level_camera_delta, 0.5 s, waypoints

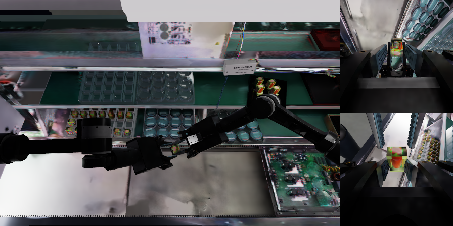R 25 756 316, -64 77 -2, -35 -27 90, 31. L 1 724 296, 45 80 40, -34 -26 90, 41. Camera 1016, 0 85 53, 100 0 0

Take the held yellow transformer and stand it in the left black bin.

R515482501500500500498 L489481492500499500502
